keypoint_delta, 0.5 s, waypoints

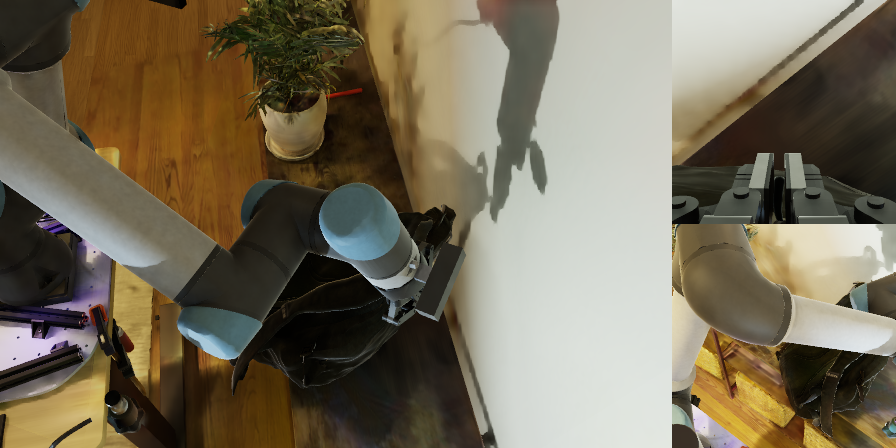R 126 696 347, 37 92 15, -43 31 -85, 5. Camera 1333, 0 82 57, 100 0 0

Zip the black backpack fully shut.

R497508498496502496500498504
